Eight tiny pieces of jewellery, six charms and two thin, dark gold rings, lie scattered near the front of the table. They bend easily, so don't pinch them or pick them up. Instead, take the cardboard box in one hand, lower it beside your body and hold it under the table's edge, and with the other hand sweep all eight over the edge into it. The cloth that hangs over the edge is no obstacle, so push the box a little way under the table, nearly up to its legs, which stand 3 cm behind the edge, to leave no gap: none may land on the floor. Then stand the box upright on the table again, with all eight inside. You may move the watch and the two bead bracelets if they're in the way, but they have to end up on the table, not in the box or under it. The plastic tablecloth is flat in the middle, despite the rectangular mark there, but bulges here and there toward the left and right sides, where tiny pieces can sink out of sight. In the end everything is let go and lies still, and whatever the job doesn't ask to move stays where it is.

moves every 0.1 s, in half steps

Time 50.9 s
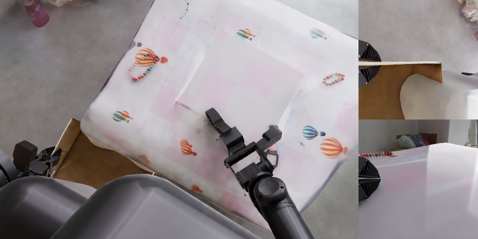C580 R522744299454540579523592467000e564656194 L403765268526582551589501454003e391635209

R472506477
R468506474498510501500
R471504475498520501500
R463504472497530504500
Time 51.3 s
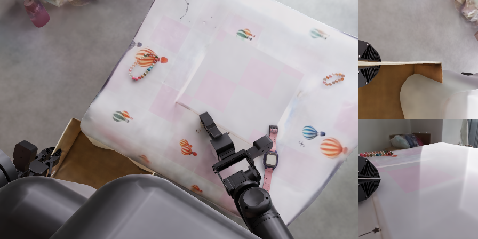C580 R518744296463540584520592465000e560657188 L403765268526582551589501454003e391635209

R464504471499534503500
R458504473499528503500
R459506474496522502500
R458504481498504501500
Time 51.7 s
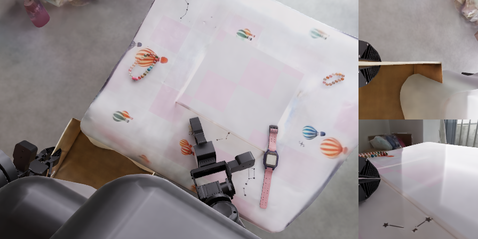C580 R510744292477540589513592462000e549659182 L403765268526582551589501454003e391635209

R454504482498488501500
R458506481500482500500
R459504483500480500500
R461504482499480498500
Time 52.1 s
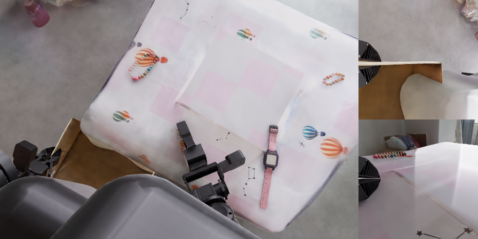C580 R501744289467539586516592464000e549659183 L403765268526582551589501454003e391635209

R463504481499480498500
R461504478500482500500
R464502479500482500500
R463504477499482498500e515498510
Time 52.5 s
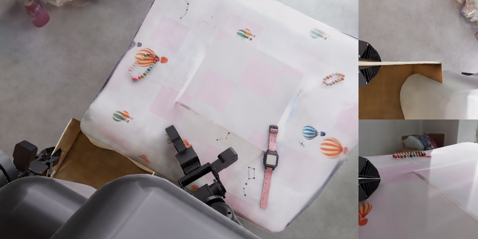C580 R492744285455539580521592467000e551659184 L403765268526582551589501454003e391635209

R465504478499482498500
R462502475499482498500
R463502474499482498500
R464502471500480500500
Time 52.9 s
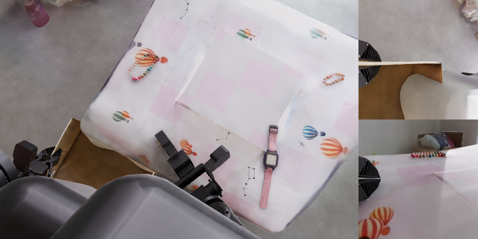C580 R484744280445540573526592469000e553659186 L403765268526582551589501454003e391635209

R466502471500480500500
R469504471499480498500
R469504471500480500500
R472502469502482499500
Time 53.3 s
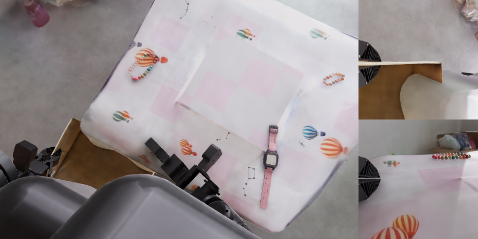C580 R476744275435540565530592474000e554659188 L403765268526582551589501454003e391635209

R473504467501482497500
R469502464499482498500
R472502465500482500500
R474502464500482500500
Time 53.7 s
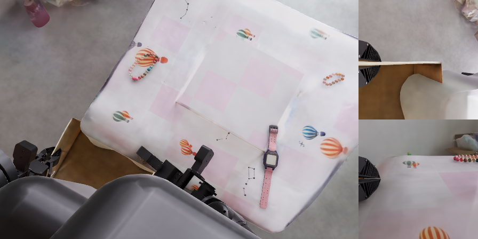C580 R470744268427540556533592478000e556658189 L403765268526582551589501454003e391635209

R477504465499482498500
R500482479499484494500
R522462495496484488500
R550460509497478481500
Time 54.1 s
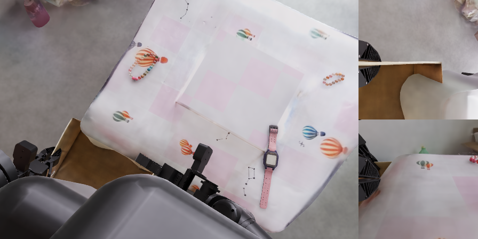C580 R471741263423547544542588480000e563656190 L403765268526582551589501454003e391635209

R562464514497470477500
R580482518497468472500
R585492518497468472500
R587500515494468472500
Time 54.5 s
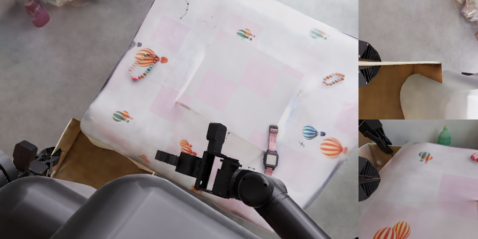C580 R486738265426563523562578488000e576650199 L403765268526582551589501454003e391635209

R589500514494466472500
R590502515496466471500e520470559
R592504519495468469500e512472560
R577508518495472473500
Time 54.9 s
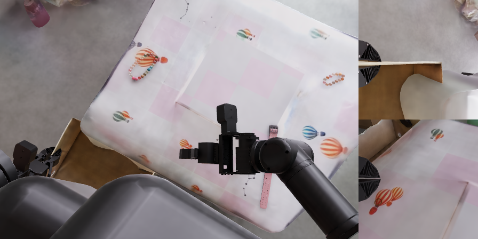C580 R504739266437578502578563502000e580644212 L403765268526582551589501454003e391635209

R571518519496474475500
R549530508495480482500
R533532507498488488500
R518522500499494494500
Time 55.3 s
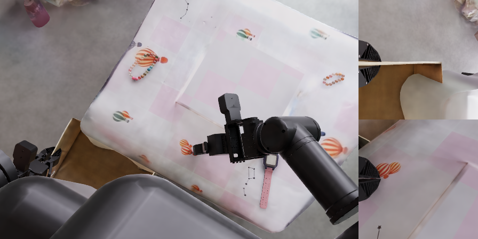C580 R513744268447584493584553511000e578640221 L403765268526582551589501454003e391635209

R506508499
hold
hold
hold
R501504502
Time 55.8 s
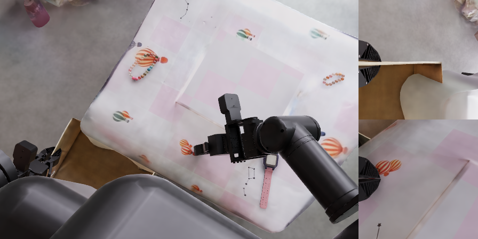C580 R513745268447585493584553512000e577640222 L403765268526582551589501454003e391635209

R500508500
R500510500
R500508500
R493506499
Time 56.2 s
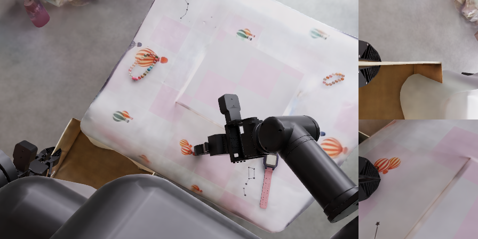C580 R513746268447585493584553512000e576641222 L403765268526582551589501454003e391635209

R487504498
R482502496
R477502492
R467502488498498501500
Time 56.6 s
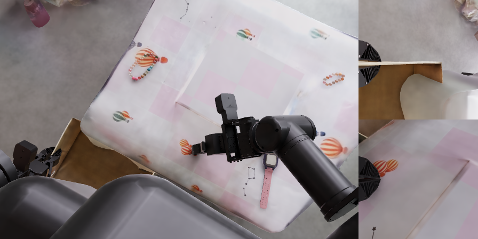C580 R511746268448585493584552513000e575641223 L403765268526582551589501454003e391635209

R462502489
R459502488
R462504484
R458502486
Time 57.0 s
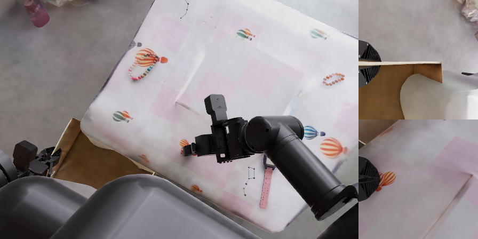C580 R505746267449585492584552513000e572643223 L403765268526582551589501454003e391635209

R457502487
R455502488
R457502487
R457502487
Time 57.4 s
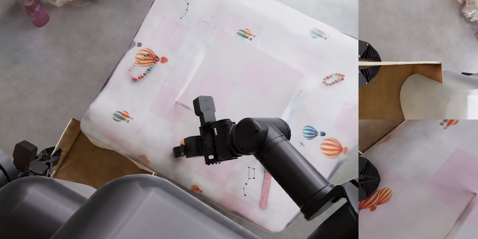C580 R497747266449585492584552513000e569645223 L403765268526582551589501454003e391635209

R457502487
R456502485
R458502486
R458500486
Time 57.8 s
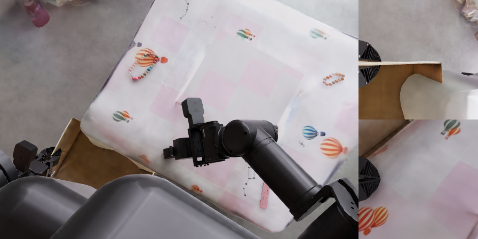C580 R491747265449585492584552513000e565646223 L403765268526582551589501454003e391635209

R457502487
R458502489
R459502488
R461502487
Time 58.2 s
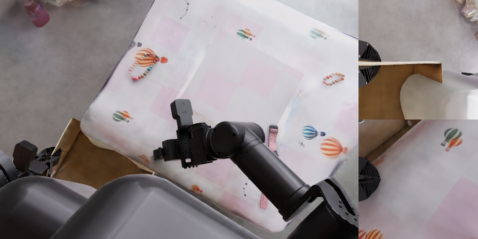C580 R482746264448585492584552514000e561648223 L403765268526582551589501454003e391635209

R458502486
R458502486
R458502486
R458504486
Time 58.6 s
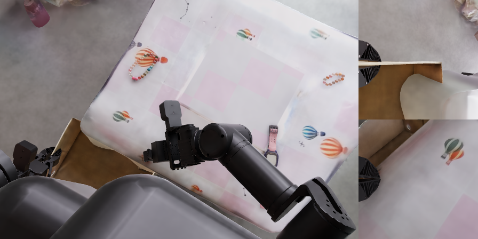C580 R476746263448585492584552513000e557649223 L403765268526582551589501454003e391635209

R458504486
R459504483
R459502483
R459502483
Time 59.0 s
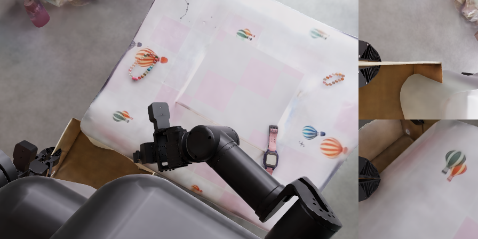C580 R468746262448585492584552513000e552650223 L403765268526582551589501454003e391635209

R460504485
R479480486
R496456488
R523440488
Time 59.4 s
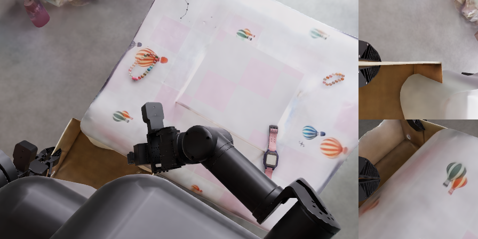C580 R466740261449585492584552513000e553650221 L403765268526582551589501454003e391635209

R539436484
R567440480
R581440477
R587446481
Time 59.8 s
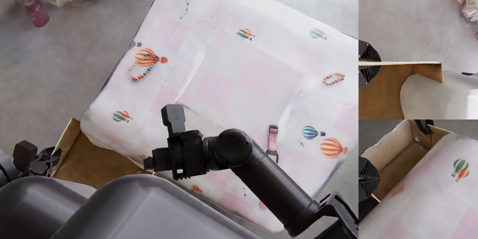C580 R480729256448585491584553512000e568649214 L403765268526582551589501454003e391635209

R581448486
R562458494
R547470495
R521482498
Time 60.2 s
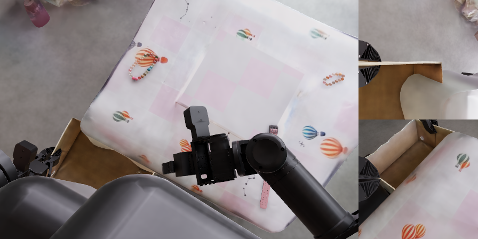C580 R492721254448585492584553512000e578646209 L403765268526582551589501454003e391635209

R507494501
hold
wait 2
R518496495 L488500490
R536494490 L477500478
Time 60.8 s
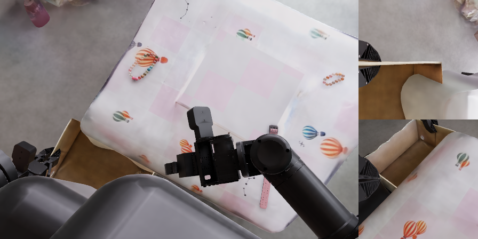C580 R494721253448585492584553513000e580645208 L402765267526582551589501454003e391635208

R557494483 L469498467
R566490483 L467494463
R573490484 L472478469
R572488482 L481464478
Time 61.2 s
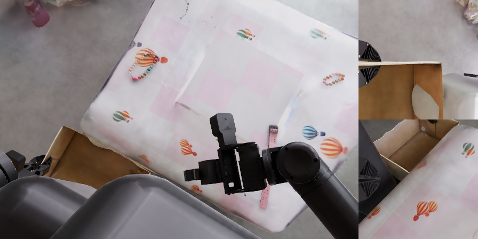C580 R507719249447585491584553512000e589640202 L397762261526582551589501454003e389631206

R574488481 L490438490
R572490482 L496420497
R570490483e529476462 L499408498
R568490482e526476463 L501406497
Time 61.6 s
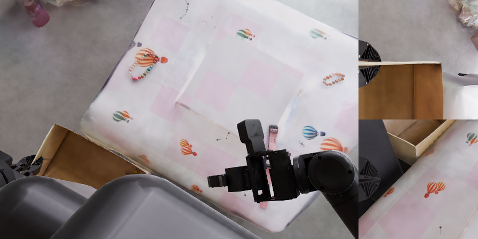C580 R522716246448585492584553513000e596634196 L396746261525582551589501455003e381616201

R549494481 L498404496
R535496481 L499402498
R514498488 L503404501
R502502492 L505408504
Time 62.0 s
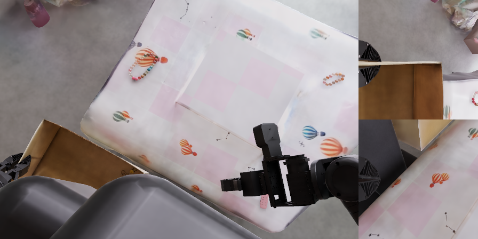C580 R529715244448585492584552513000e599631192 L396729261525582551589501455003e376600199

R496502493 L510426519
R497502495 L515442533
R497502495 L530462556
R497502495 L539476572
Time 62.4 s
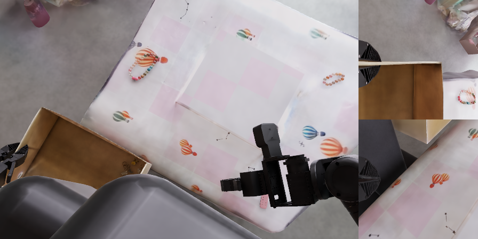C580 R529715244448585492584553513000e599631192 L399717269525583550589501455003e373590202

R497502495 L549486592
R498502496 L554492605e487542534
Re506492503 L559494611e489554538
Re506490503 L560494613
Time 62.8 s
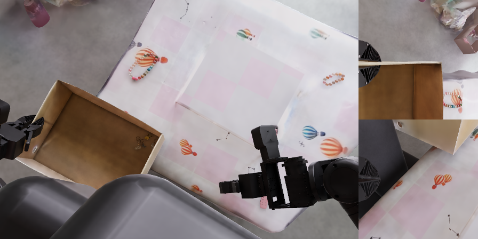C580 R528716242448585491584553512000e599631192 L409717288525583550589501455003e370597211

R505498504 L566492610
R501496506 L569492604
R502498504 L578494599504504498498
L586494592503504496498
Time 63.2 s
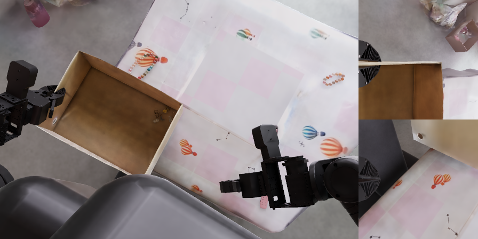C580 R528716243448585492584553513000e599630192 L423716308525583550589501454003e369609224

L592494582503506496498e515572567
L595496576502508499498e522574567
L600496569502508499498
L606494566504508498498
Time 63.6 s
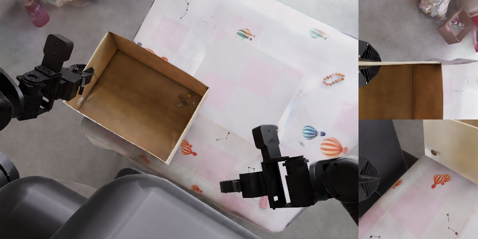C580 R529716243448585492584553513000e600630192 L441716322528582549587501450003e373623239

L608494562501506497498
L607494561501506497498
L607492565504508498498
L607496561501508497498
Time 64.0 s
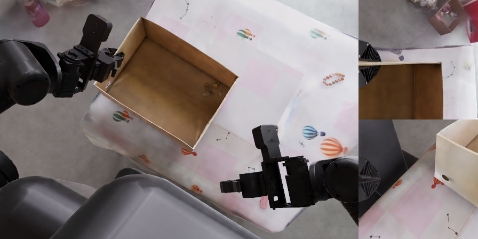C580 R529716243448585492584553513000e600630192 L462716333530582548584501446003e384636254

L609494560501508497498
L608492562501506497498
L608492562502506499498e596548560
L606494563502506499498
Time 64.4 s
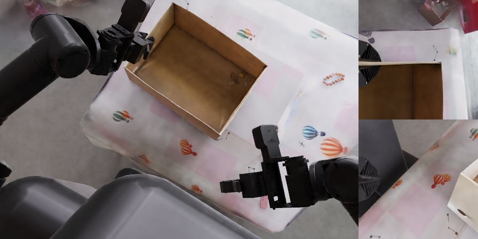C580 R529716243448585492584553513000e600630192 L483717344532582547582501442003e402646266

L609494560501506497498
L606494559502508499498
L606494559502508499498
L606494559499506498498
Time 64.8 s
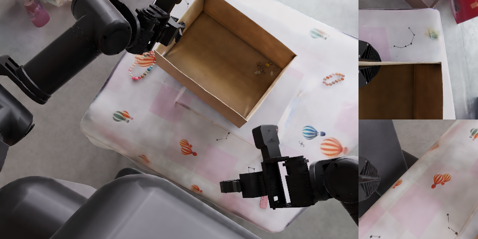C580 R529716243448585492584553513000e600630192 L503717356535582545579501438003e420648278

L596494553499506498498
L587494549502506499498
L565508538
L550518525500504500498
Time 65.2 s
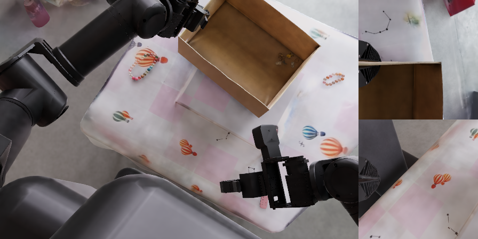C580 R529716243448585492584553513000e600630192 L519718364537582544576500436003e436645286

L528528514
L520530512
L512532505
L507528501
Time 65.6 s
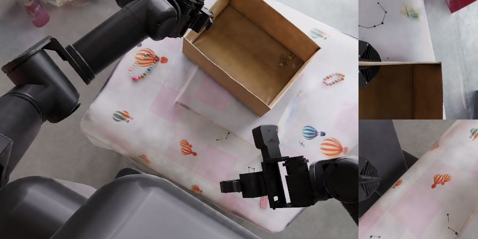C580 R529716243448585492584553513000e600630192 L522724366537582544576501435003e442644288

L504514500
L504502500
L504500498
L504500498
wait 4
L502498499500500500537
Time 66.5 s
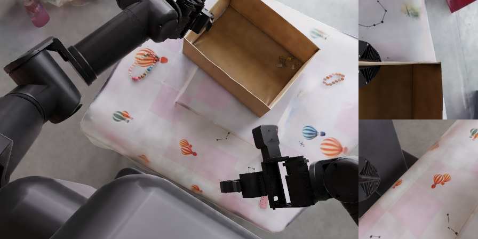C580 R529716243448585492584553513000e600630192 L522725366537582544576501435006e442644287

L500498500500500500537
L496486497500500500530
L494476494500500500512
L487458489
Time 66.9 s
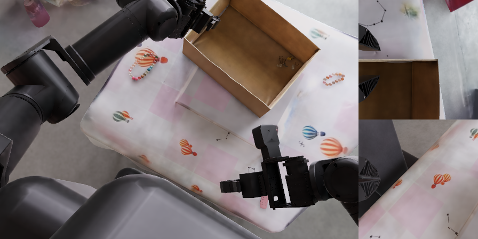C580 R529716243448585492584553513000e600630192 L522722365537582543576500435038e440644287

L483448482
L484438483
L485438481
L486450487
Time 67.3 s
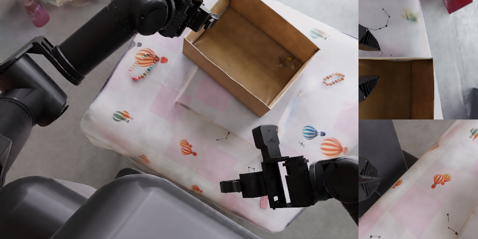C580 R529716243448585492584553513000e600630192 L520710360537582543576500435039e435645286

L488464490
L491482496
L494494501
L494502501
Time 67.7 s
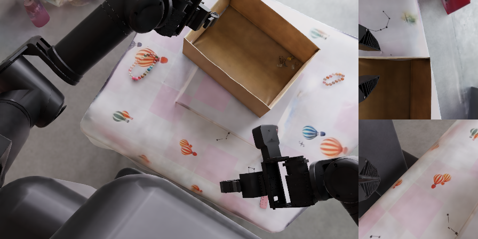C580 R529716243448585492584553513000e600630192 L520706359538582544576500435039e434646285

L494502501
L494502501
L495500503
hold
hold
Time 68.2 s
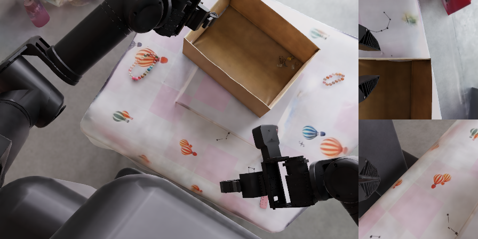C580 R529716243448585492584553513000e600630192 L519707360537582544576500435039e434646285

hold
hold
hold
hold
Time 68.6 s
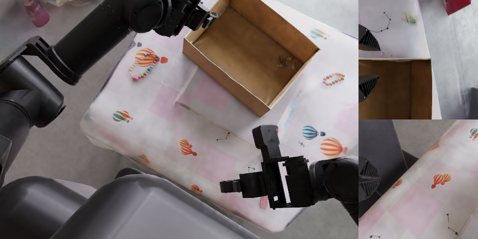C580 R529716243448585492584553513000e600630192 L519707360537582544576500435039e433646285

hold
hold
hold
hold
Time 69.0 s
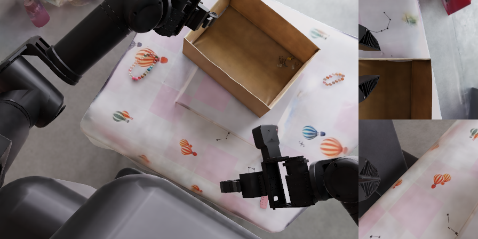C580 R529716243448585492584553513000e600630192 L519707360537582544576500435039e433646285

hold
hold
hold
hold
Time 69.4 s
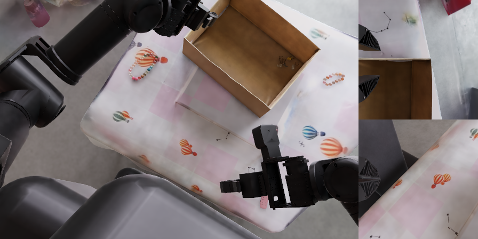C580 R529716243448585492584553513000e600630192 L519707360537582544576500435039e433646285

done
